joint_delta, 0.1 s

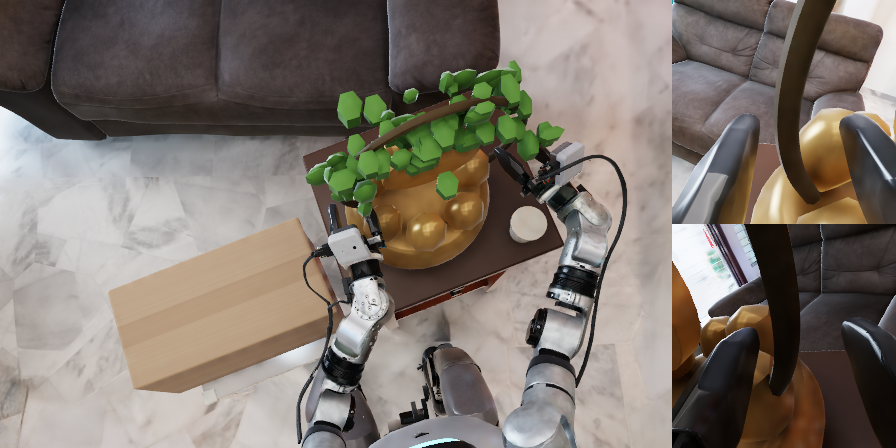R joints -41 -33 -36 43 12 24 55, 433 -291 946, 94 34 -3, 32 -91 -26, 45. L joints -38 0 -28 0 -34 24 47, 416 -7 955, 99 -7 -8, -5 -97 23, 44. Camera 135 14 1859, 27 1 -96, -29 -95 -9

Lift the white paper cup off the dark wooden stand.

R548501486422519548511499 L533520479434501527513501
